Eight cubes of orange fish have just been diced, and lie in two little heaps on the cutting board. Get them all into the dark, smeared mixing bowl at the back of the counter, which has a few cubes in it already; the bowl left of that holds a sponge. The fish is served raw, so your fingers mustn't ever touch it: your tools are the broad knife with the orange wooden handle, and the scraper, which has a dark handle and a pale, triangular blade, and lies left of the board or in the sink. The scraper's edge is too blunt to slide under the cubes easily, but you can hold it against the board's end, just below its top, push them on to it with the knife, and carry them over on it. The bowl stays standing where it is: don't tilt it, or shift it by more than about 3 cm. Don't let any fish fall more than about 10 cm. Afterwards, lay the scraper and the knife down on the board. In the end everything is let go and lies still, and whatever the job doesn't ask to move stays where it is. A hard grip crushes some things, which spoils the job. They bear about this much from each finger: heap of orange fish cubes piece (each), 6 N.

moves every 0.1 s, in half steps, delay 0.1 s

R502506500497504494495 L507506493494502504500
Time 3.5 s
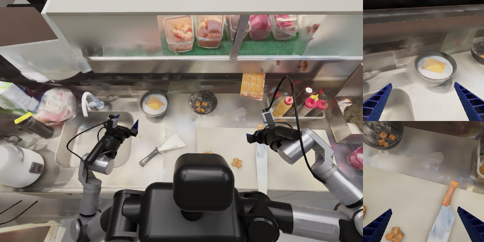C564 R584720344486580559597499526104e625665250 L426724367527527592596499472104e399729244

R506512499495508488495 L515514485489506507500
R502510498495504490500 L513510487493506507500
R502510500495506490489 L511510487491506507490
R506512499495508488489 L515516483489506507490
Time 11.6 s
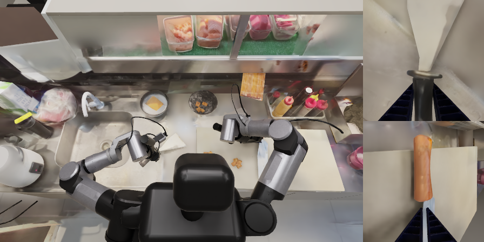C564 R602758344572569509569429486008e587664315 L457766332518596521567504426030e390702288

R498502500500500500493 L500500500500500500470
R498502500500500500493 L500500500500500500470
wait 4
R498490500 L500494500
R496478500 L500490502
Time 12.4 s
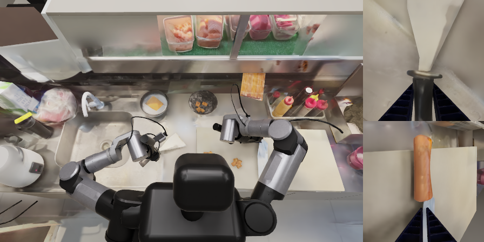C564 R602758344572569509569429487007e587664315 L457766332518596521567504426030e390702288

R494470501500500502494 L498486504
R494468501 L499484506
R494470501 L501484506
R490472501500500504500 L501484506502502500490
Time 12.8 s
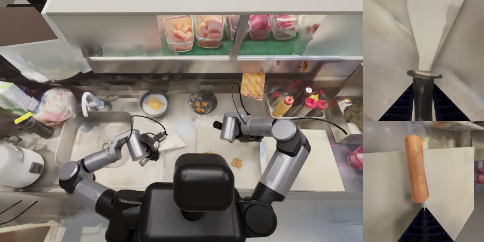C564 R601753344571570509570430487003e588660313 L457764332518596521567503426030e390701288

R486472499501500510500 L501484506502504498490
R486476501503500510498 L503486506
R480482500503498514498 L504488506500504500490
R474486498502498518498 L504490506500508500490
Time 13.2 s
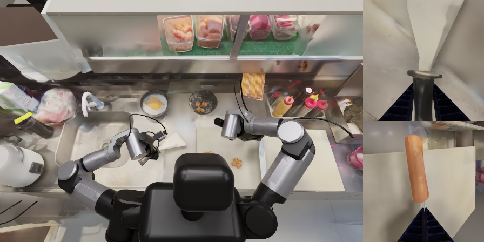C564 R598748344566574510575435486003e591657310 L457762333519596520565503424030e390700289

R474488500502498518498e514478479 L504492504502508498490
R474490500504498520498 L504492504502508498490
R476488500504498520498 L504492504502510498490
R474490498502498520498 L504490506502510498490
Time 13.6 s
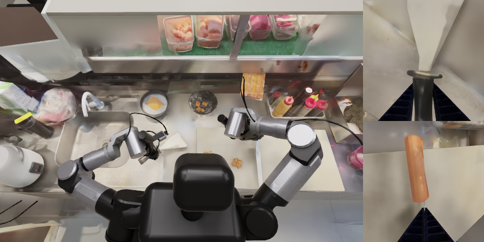C564 R592747343555583512583447487003e595653306 L458760333521596519560503420030e390699289

R470490501502500522498 L504492504502508498490
R470490501504500522498 L504492504502508498490
R472490500504498520498 L504492504500510498490
R472490498504498520498 L504492506500510500490
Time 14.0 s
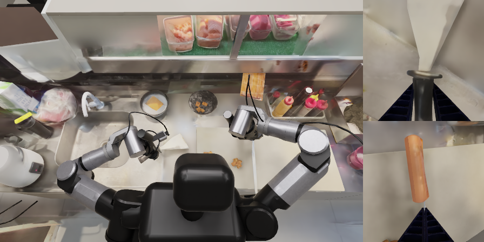C564 R586746343541590513591460486003e600652301 L459759333523596518554503416030e390698289

R472490500504498522498 L504490506502508500490
R472490500502498522498 L506492501502510498490
R472490498502500522498 L504494502502510498490
R472490498504500522498 L504494504502508498490
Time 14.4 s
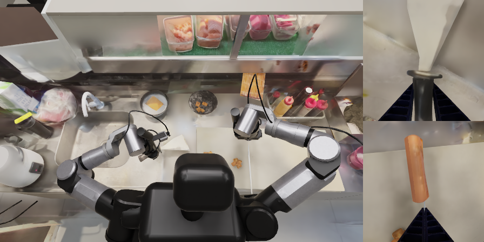C564 R580744343526595515596476487003e605651296 L460758333525595516547503412030e390698290

R474490498504498520498 L506494503500508498490
R472494498504498522498 L506496501502510498490
R470496499502498522498 L508498499502510498490
R474496498502500520498 L508498499500510498490
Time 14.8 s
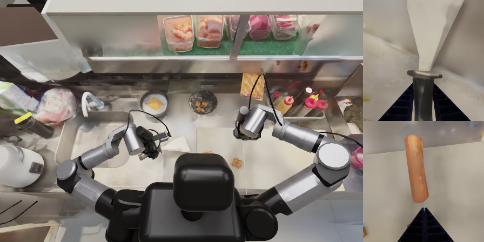C564 R574743342510598517599492488003e610652290 L461758333527595515541503409030e390698290

R474498500504500520498 L508500499500510498490
R472500498504498522498 L508502499502510498490
R474502496502498522498 L510502495502508498490
R474502496502500522498 L510502495500508498490
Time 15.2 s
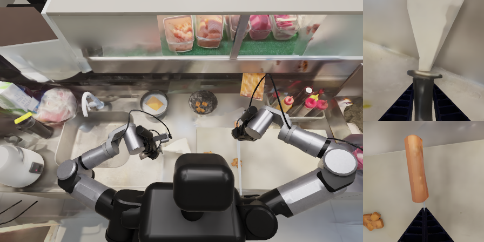C564 R568743342495598519599508489003e613653286 L462758332529595514535503406030e390698290

R472502498502500522498 L510502495500512498490
R474502498502498520498 L510502497500510498490
R474502498502500520498 L510502497502508498490
R474502498502500522498 L510502497502510498490
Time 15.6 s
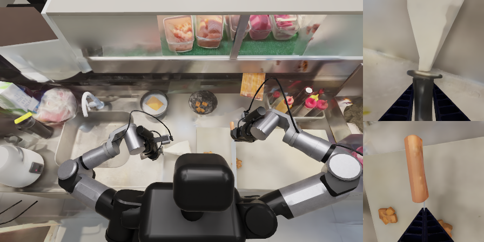C564 R562744341479596521597523490003e616655283 L464758331530595511528503404030e391699290

R476502498502498520498 L510504495500510500490
R486500499501500512498 L508502497
R488500499503500510498 L504500498500506498490
R484500499503500514498 L504500498500506498490
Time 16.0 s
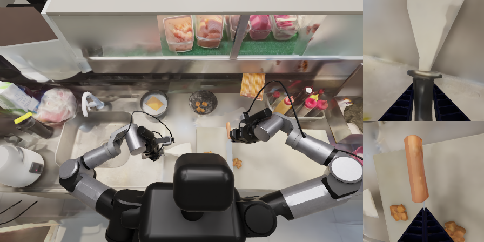C564 R557744341468592522593535491003e617656280 L465759330531594510522503402030e391699291

R482500498501500514498 L506500499502504500490
R486500499501500512498 L506500499502506500490
R488500499501500510498 L506502497500506498490
R490502499501500510498 L504500498500504498490
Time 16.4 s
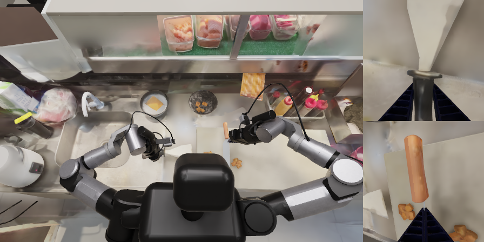C564 R554745341459588523590544492003e619657279 L466759330532594509518503402030e391700291

R488502499501500510498 L504500500500504500490
R492500501501500508498 L506500499500504500490
R492500501501500506498 L506500499500504498490
R494500503501502506498 L504500498
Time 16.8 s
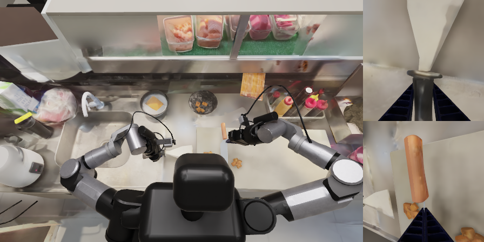C564 R551745340453585523587549493003e619658278 L467760330533594508515503401030e392700291

R494500501501500508498 L502500500500502500490
R494500501501500506498 L502500500502504500490
R494500503501502506498 L504500500
R494498503
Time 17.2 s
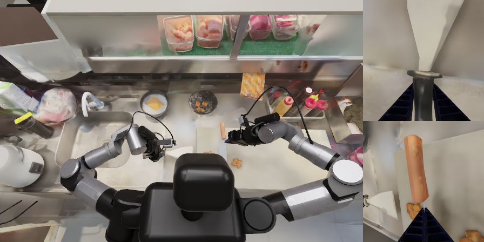C564 R550745340449583523584554493003e619659278 L467760329533594507513503401030e392700291

R496498500500500504498 L502500500500502498490
R494498501501500506498 L504500500
R496500502501500506498 L504500500500502500490
R496500502503500506498
